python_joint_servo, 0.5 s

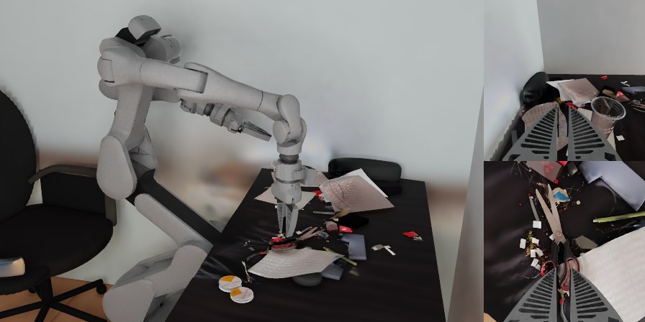R joints 22 -20 -115 -61 71 -66 32, 569 -165 62, -1 1 -100, 77 -64 -2, 22. L joints 141 -4 -11 -163 -9 26 1, 353 309 208, 91 12 -40, 13 -99 0, 17. Camera 967 -1665 860, -32 88 -34, 94 34 0
right.servo_j([0.378, -0.356, -2.008, -1.059, 1.235, -1.149, 0.554])
right.gripper.move(0.022)
left.servo_j([2.456, -0.069, -0.185, -2.852, -0.157, 0.455, 0.016])
left.gripper.move(0.017)

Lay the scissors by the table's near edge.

right.servo_j([0.382, -0.353, -2.011, -1.056, 1.230, -1.151, 0.550])
right.gripper.move(0.015)
left.gripper.move(0.018)
